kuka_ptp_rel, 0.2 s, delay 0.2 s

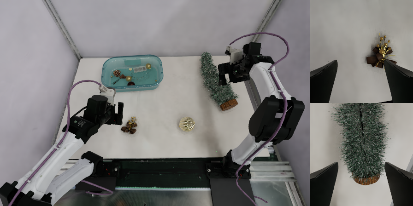R joints -9 101 88 -49 -12 -19, 408 -343 168, 51 13 -85, 24 -97 0, 84. L joints -24 48 39 -36 -11 -9, 229 234 151, 72 -11 -69, -17 -99 -1, 83. Camera -125 11 855, 51 3 -86, 1 -100 -3

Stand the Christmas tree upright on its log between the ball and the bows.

L: GRIP(84.1)
